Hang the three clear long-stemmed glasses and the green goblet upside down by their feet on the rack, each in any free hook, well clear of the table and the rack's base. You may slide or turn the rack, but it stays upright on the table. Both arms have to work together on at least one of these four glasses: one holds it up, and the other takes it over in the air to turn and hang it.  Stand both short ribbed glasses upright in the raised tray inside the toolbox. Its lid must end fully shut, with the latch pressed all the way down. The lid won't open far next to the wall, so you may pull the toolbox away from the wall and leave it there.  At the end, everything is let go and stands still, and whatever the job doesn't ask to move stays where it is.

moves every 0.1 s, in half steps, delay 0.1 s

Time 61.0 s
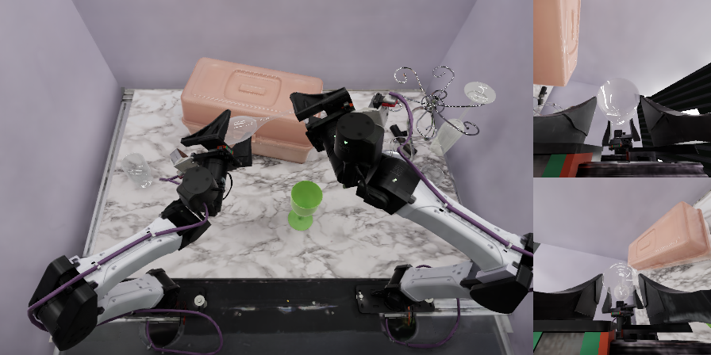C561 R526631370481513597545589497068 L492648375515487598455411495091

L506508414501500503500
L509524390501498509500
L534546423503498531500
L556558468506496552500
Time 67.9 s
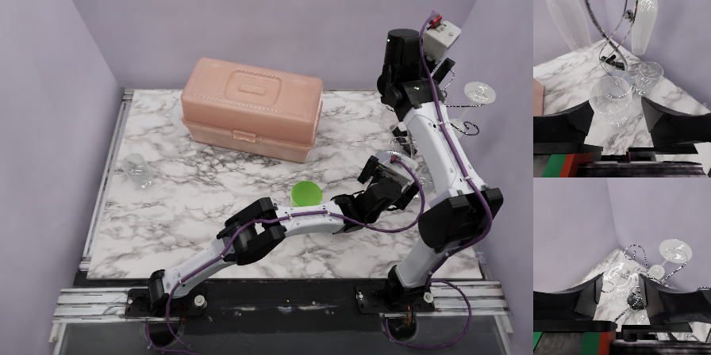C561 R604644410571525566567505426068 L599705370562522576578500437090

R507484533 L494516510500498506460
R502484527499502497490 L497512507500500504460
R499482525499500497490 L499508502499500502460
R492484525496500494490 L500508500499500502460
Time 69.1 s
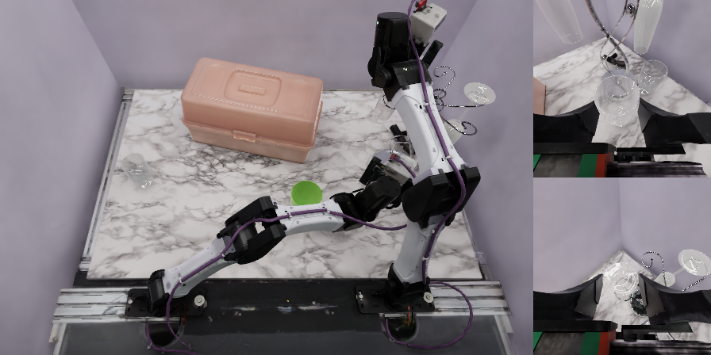C561 R600644422570526567569500428068 L598706371561523576578501437069

R481490484 L498506499
R485494477 L498506499
R489506479 L498506499
R493504480 L498506499
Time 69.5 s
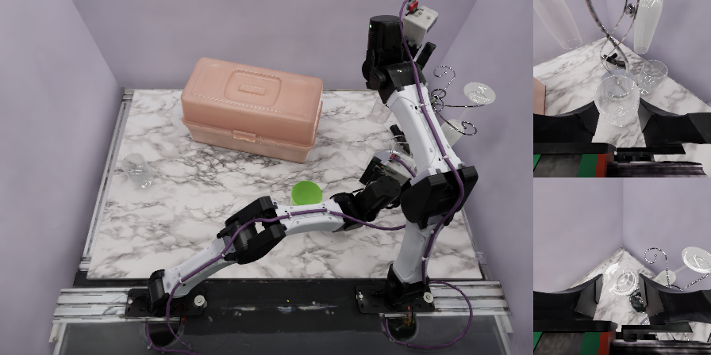C561 R597647421569527567571496429068 L598706371561523576578501437069

R498494484510500502490 L498506499
R497486490510498502490 L498506499
R497490492508500501490 L498506499
R496496494 L498506499
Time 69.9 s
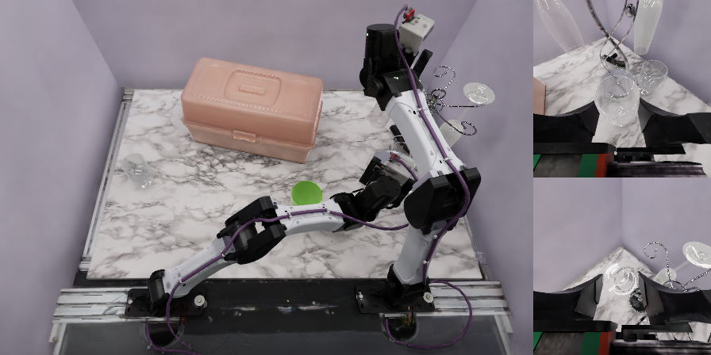C561 R596650419569526567570497429068 L598706371561523576578501437069

R497502492 L498506499
R498508493 L498506499
R498514493 L498506499
R498514493 L498506499
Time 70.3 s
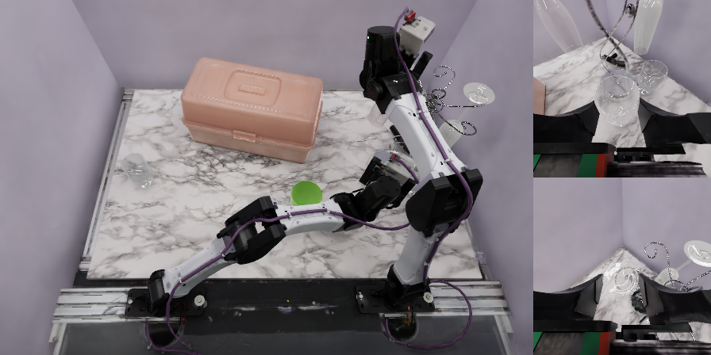C561 R596650419569524568570500429068 L598706371561523576578501437069

R498514495 L498506499
R498514493493498497490 L498506499
R498514493493498497490 L498506499
R498514495493498497490 L498506499
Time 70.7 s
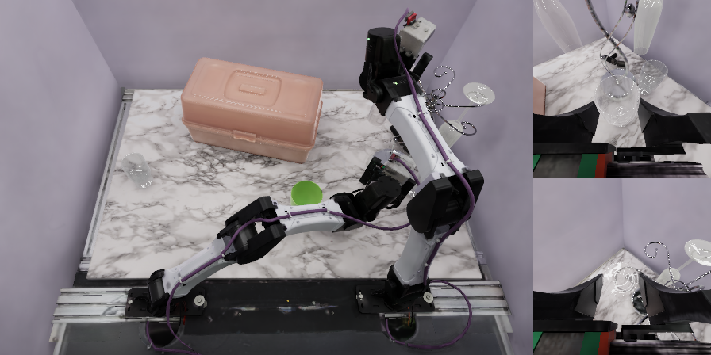C561 R596650419569523569570502429068 L598706371561523576578501437069

R498514495493498497490 L498506499
R498514495491498496490 L498506499
R498514493491498496490 L498506499
R498514495491498496490 L498506499
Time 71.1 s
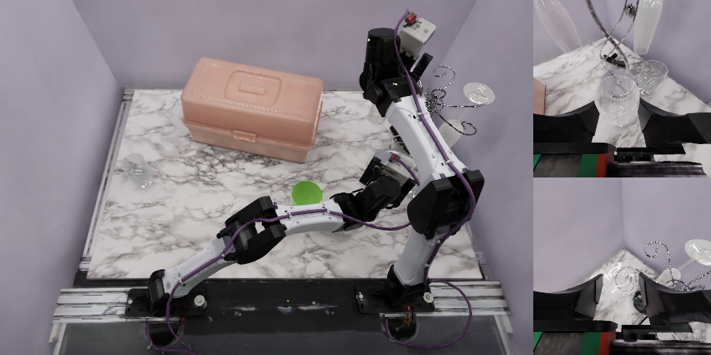C561 R596650419569523569570502429068 L598706371561523576578501437069

R498514495493500497490 L498506499
R500512496492500499490 L498506499
R501512496494500500490 L498506499
R501512496494500500490 L498506499
R501510498 L498506499
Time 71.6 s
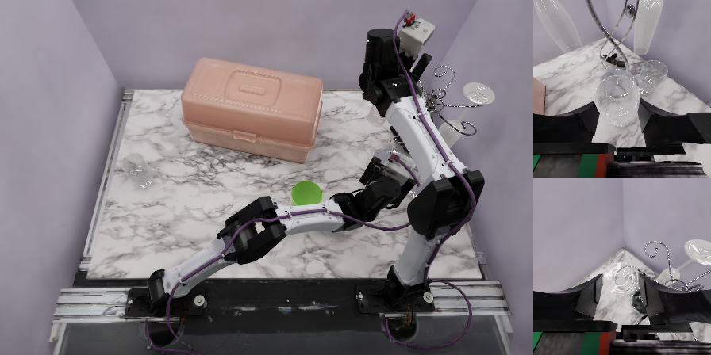C561 R596650419569523569571501429068 L598706371561523576578501437069

R501510498 L498506499
R503508499 L498506499
R503508499 L498506499
R503504499496500499514 L498484499
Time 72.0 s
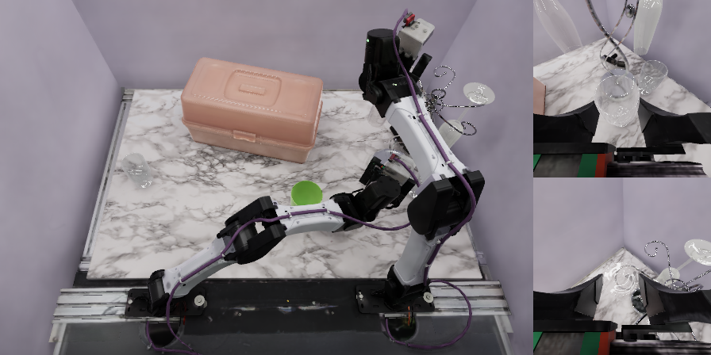C561 R596650419568524569571501429068 L598706371561523576578501437069

R502500501496500499511 L498462499
R503502499496500499511 L499438504493500491490
R502488507 L498414506485498477490
R499480513512502503500 L496392511479498460490
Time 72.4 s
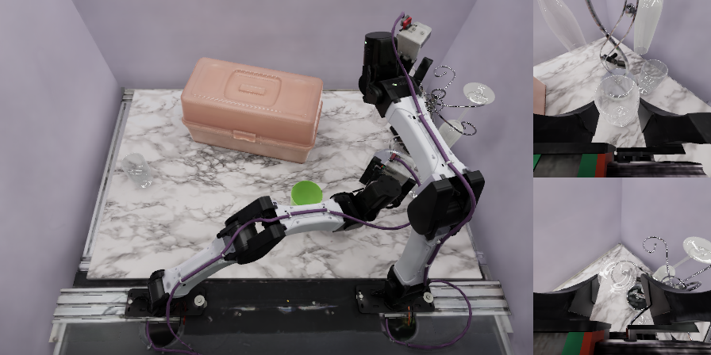C561 R596653417568528567571494430079 L598706371561524576578501437069

R500476515514502503500 L494372515474496445490
R500474515516502504500 L492354516472496429490
R500472515516502504500 L490338515474496419490
R497450512517502505500 L483324515475496411490
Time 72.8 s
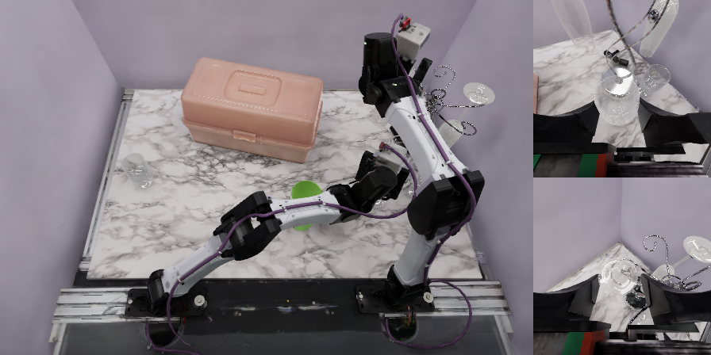C561 R596654416568529567571492430079 L595706374560529575580485442069

R494428509517502505500 L483310517478494403490
R477416489519496512500 L476296518483492396490
R460420465517490517500 L469282524487490390490
R429436435516478530500 L459272527491488385490
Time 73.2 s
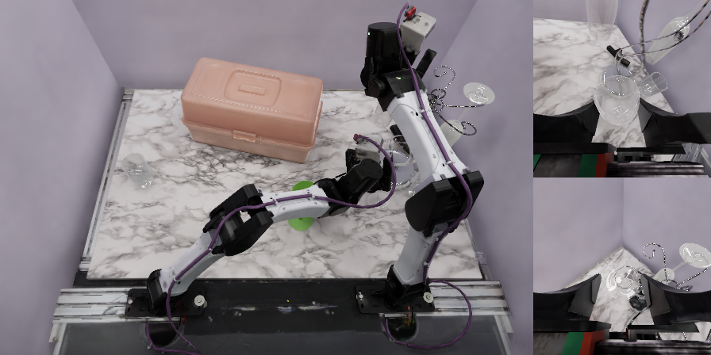C561 R595646418567527569572498431079 L590705377560530574578459453069

R408434410518468541500 L452262530495488382490
R402418388526462553512 L439262530497486381490
R404416378528460560512 L429264528499486382490
R405434381523460561509 L416268523501484382490
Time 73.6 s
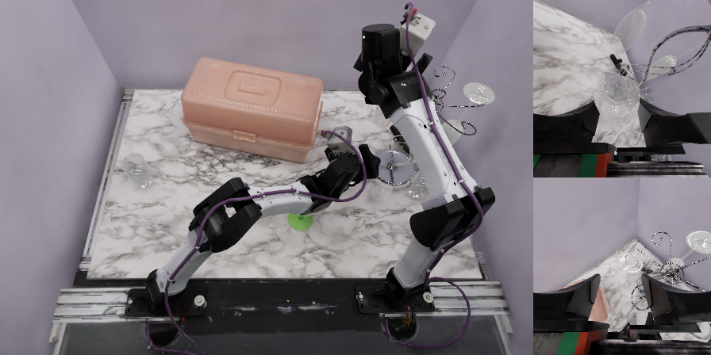C561 R581638406551532580581514443086 L580699382559521578567433468069

R402454393519460561500 L407270519503484383490
R398472400513458559500 L392272513506482382490
R397478402511458560500 L382274510507480383490
R398476398513458561500 L367276504509476383490
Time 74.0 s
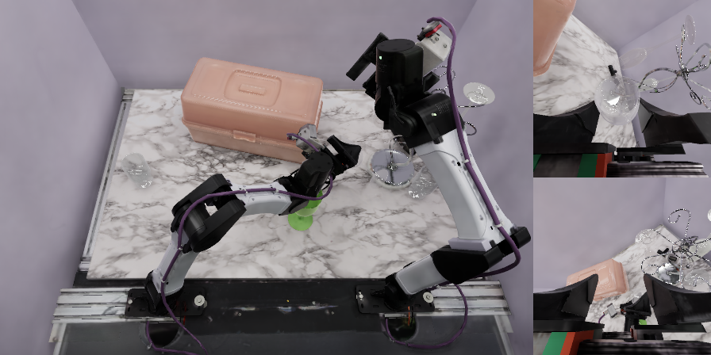C561 R567630389525534591583541462091 L566693385555512582546413482069

R399470396514458563500 L358278500510474386490
R395474394513458565500 L351280491512474389490
R391472399512460567500 L348284483513474391490
R382480406512460567500 L347290474515472396490
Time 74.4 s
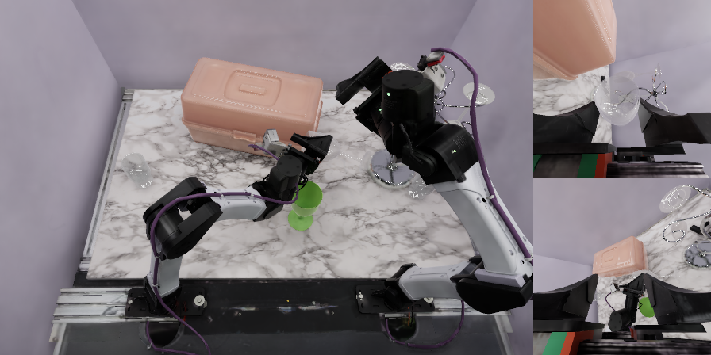C561 R552629371496534594576562480091 L547683386545503589520402493069

R378486411512462567500 L348298466515472401490
R392488430511470560500 L349308458517474408490
R410480445510478556500 L349316453515474412490
R447466475508490544500 L351324448515474418490
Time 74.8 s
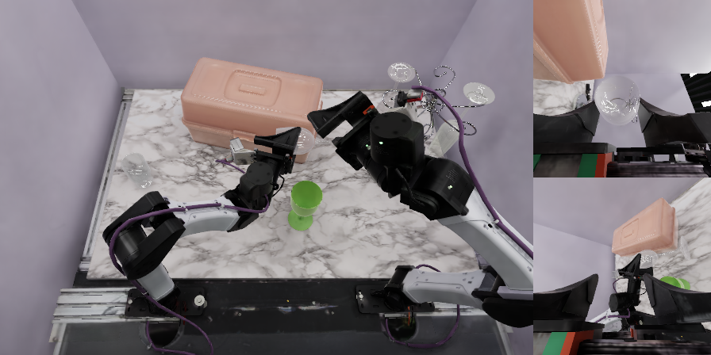C561 R535633356469530590562578495091 L526670382532495595494400497069

R475462492508498533500 L355336443513476423490
R495460502509504525500 L376360449512478436490
R499466502508502518500 L395384456510482446490
R503470503507504516500 L433412474510488459490
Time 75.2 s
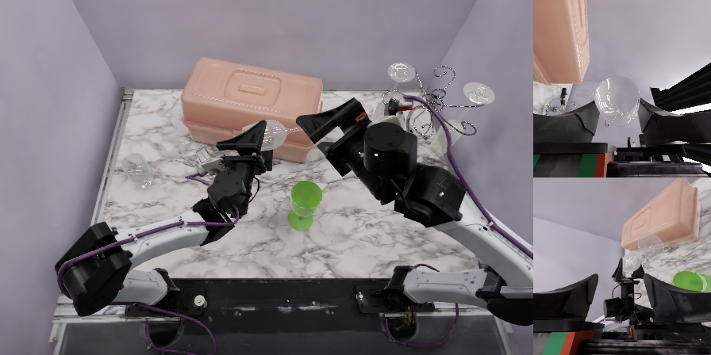C561 R530632354463526589554584497091 L507654375518487598471405493069

R502474501508502514500 L459432484509494467490
R504478501506502511500 L477438489511496472490
R502484501505502509500 L480436490513498473490
R502490501 L481430488515498474490
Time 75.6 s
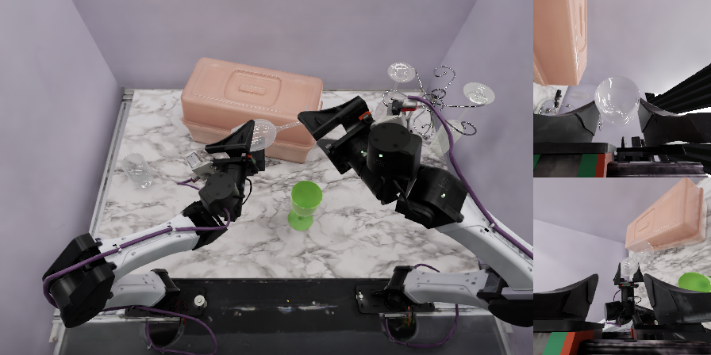C561 R530629354463522590549587499091 L502653374514489598467406494069

L483426489515498472490
R497504501 L483428489517498474490
R498506499 L485432490516500476490
R498506499 L491438490514500480490
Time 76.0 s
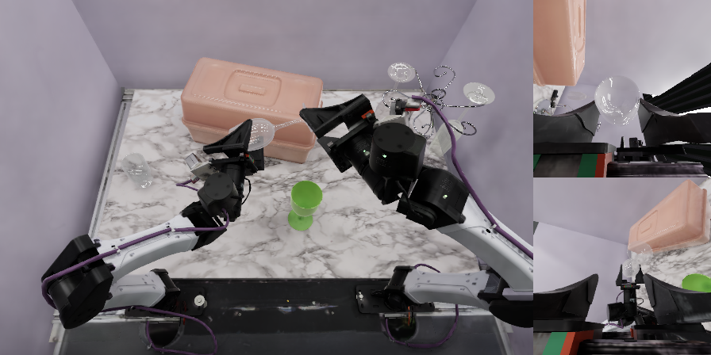C561 R530627354463520591547588500091 L501651373513487598463407493069

R498506499 L496452494510500487490
R498506499 L499468497507500492490
R498506499 L503488499
R498506499 L504504500
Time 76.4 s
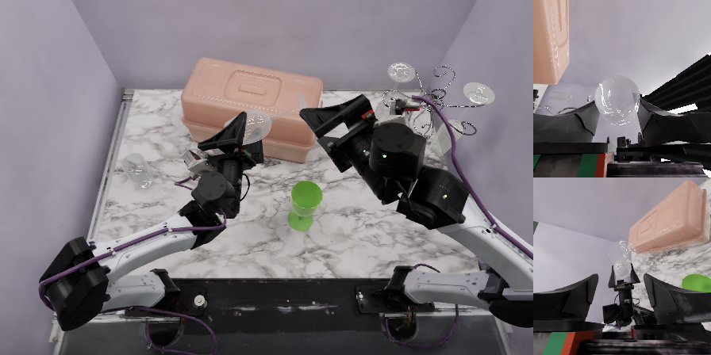C561 R530627354463520591547588500091 L499643373510481598455412487069

R498506499 L506510500
R498504499 L506512502
L504512501498500506490
L504512501
L504512501
L504510501
L504510501
L504510501
L503510503
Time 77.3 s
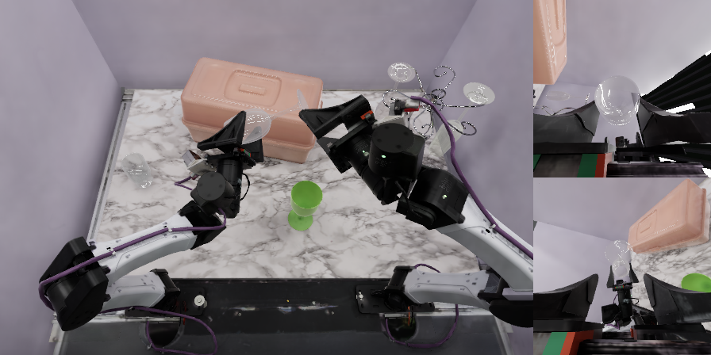C561 R530628354463520591548588500091 L499643372510480597455412486069

L504510501
L504510501
L504508501
L502508501
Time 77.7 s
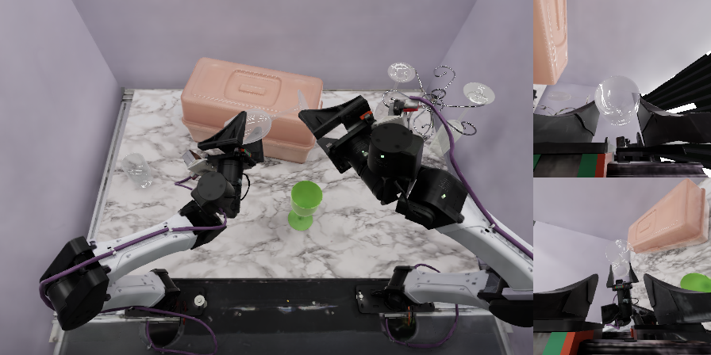C561 R530628354463521591548588499091 L499643373510480597455412486069

L502506501
L500506500
L500506500
R500498522499498502500 L500504500
R498498544
R493498557499496504500
R486490557500494504500
R481478542505490509500
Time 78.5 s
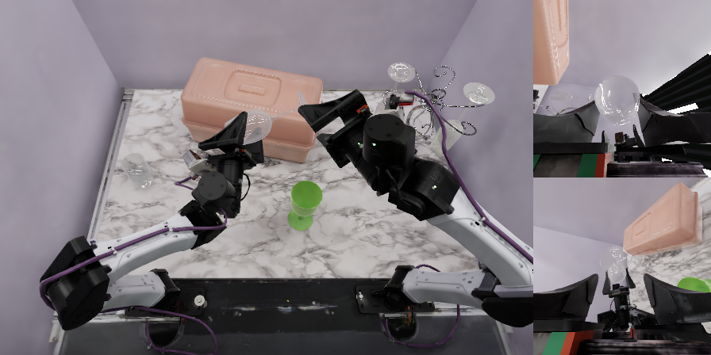C561 R530632361466525591550586495091 L499644373510481598456411487069

R484466524509490510500
R486464518509492510500
R488466519509494510500
R489468522510496508500
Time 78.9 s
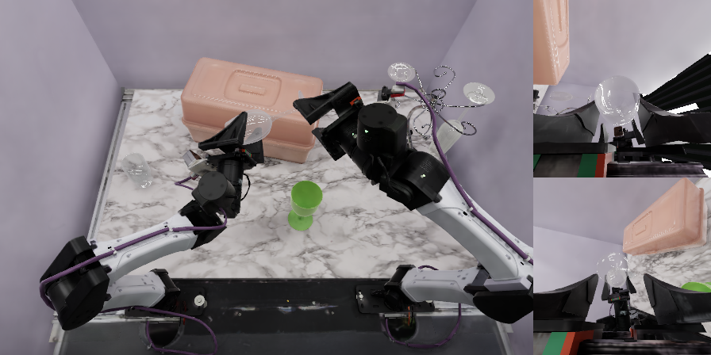C561 R528633365464526590549587495091 L499644373510481598456411487069

R491472522508496507500
R494468515508496507500
R494466515510496508500
R493466517510496508500
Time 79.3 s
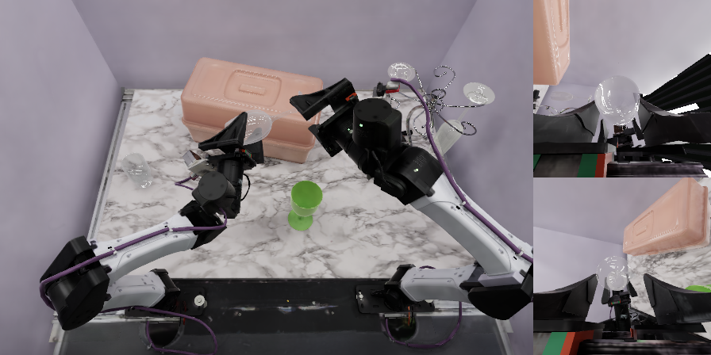C561 R527634368463526589549587495091 L499644373510481598456411487069

R493468519510498508500
R493470517508498507500
R496468509509498506500
R500464506510498508489
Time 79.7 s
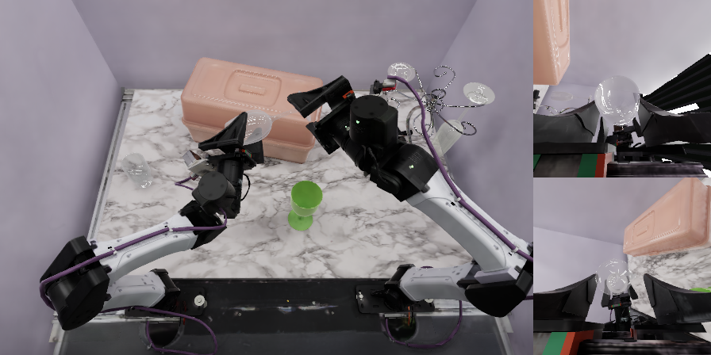C561 R526634370463526589549587495091 L499644373510481598456411487069

R503462503510498508489
R503464503510498508491
R505466504509498506500
R503468503509498506500
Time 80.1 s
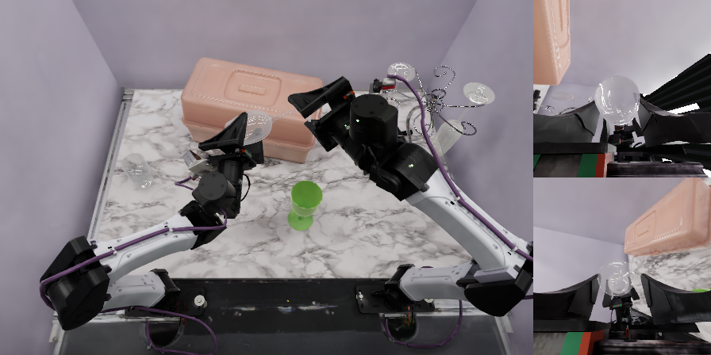C561 R526633370462525589548587496080 L500644373510481598457411487069

R502474501507498505500
R498488499503498503460
R501498498502500501460
R501498498502500501460
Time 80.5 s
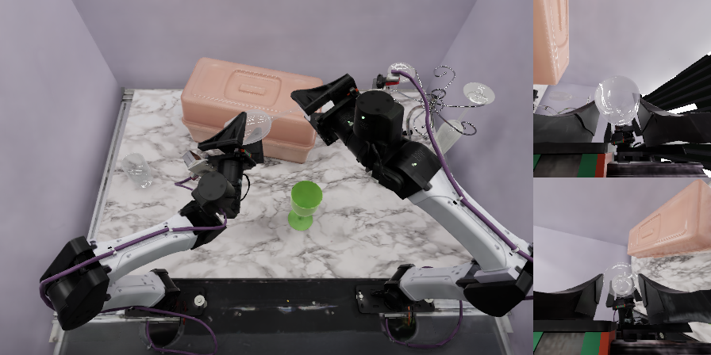C561 R526630371461522590547588499067 L499644373510481598455411487069

R501498498502500501460 L504502501
R501498498502500501460 L504502501
R501498498502500501460 L504502501
L504504501
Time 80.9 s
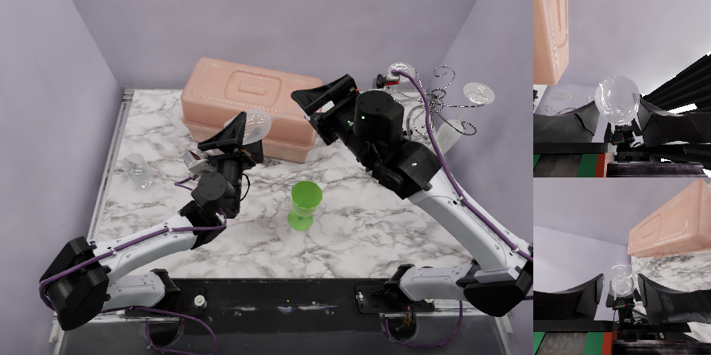C561 R526630371461522590547588499066 L499644373510480598455411487069

L504502501
L504502500
L504502500
L504502501
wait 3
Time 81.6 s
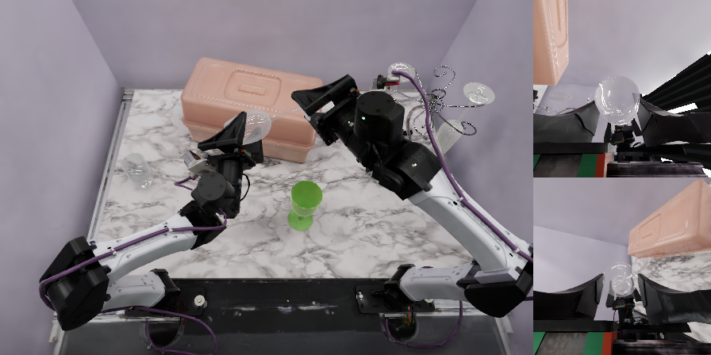C561 R526630371461521590547589499066 L499644373510480598456411487069

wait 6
L502502501498502499523
L502502501497502501523
L502502501497502501522
hold
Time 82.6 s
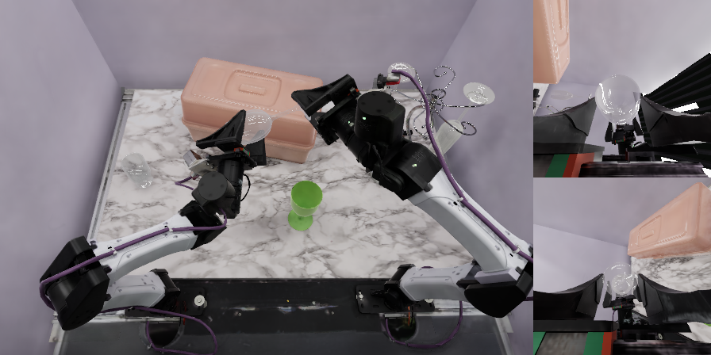C561 R526630371461521590548588501066 L500644373512481597456411488090

R498502499496500505490 L494494500
R500502500496500505490 L492492499
R498502499496500505490 L492490499
L492490499
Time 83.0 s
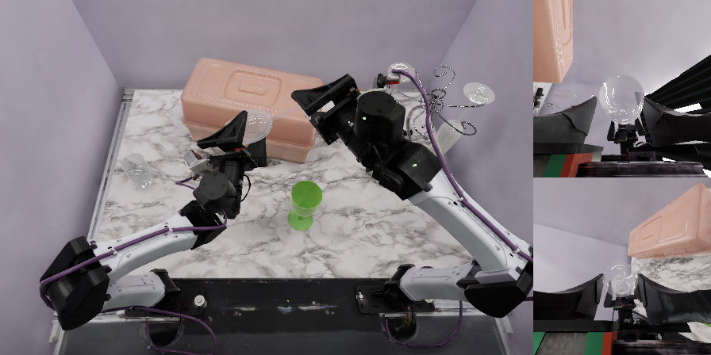C561 R526630371461520590548588501066 L501645373513482598457410489091

L493490497
L494490498
L494492498
L496496477
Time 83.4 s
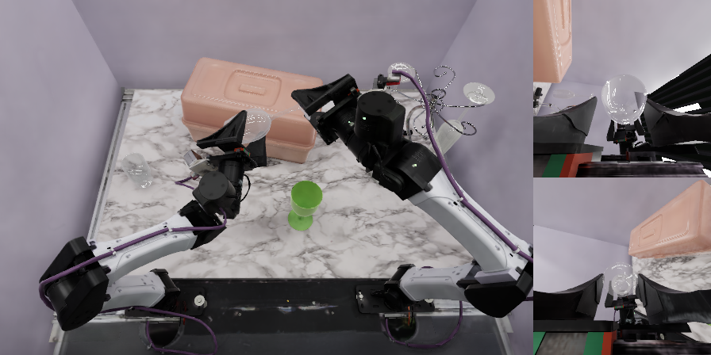C561 R526630371461520590546589500066 L500645373512482598457411489091

L499502454
L505512416502498501500
L509528390501498509500
L511558416505498530500
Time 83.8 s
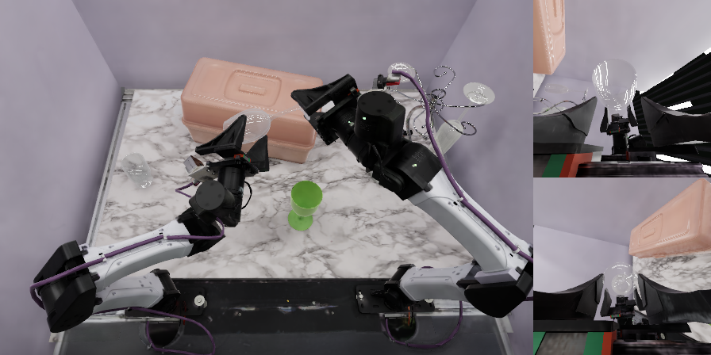C561 R526630371461521590546589500066 L502641364514479597453413488091

L509570454511498547500
R513504505500500489490 L507576488519498561500
R525506508500500483490 L516576493521504568500
R546508514502500468490 L527574491523510572500
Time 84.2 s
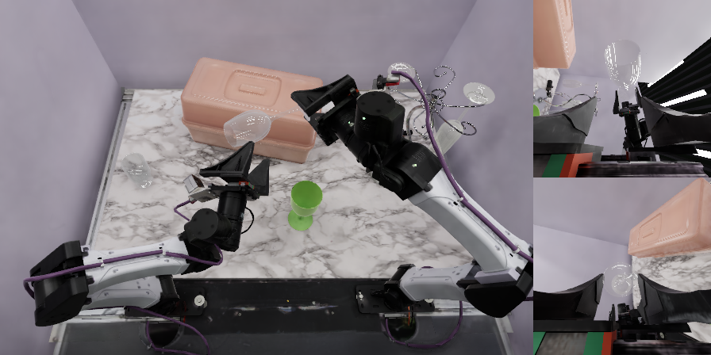C561 R526631371461522589547588499066 L504648354519478596467407485091

R562506518506500457490 L536574486525516574500
R571500517507498449490 L541580484524518576500
R573502518509494445490 L541582482526520577500
R573508516506492442490 L541582482526520577500
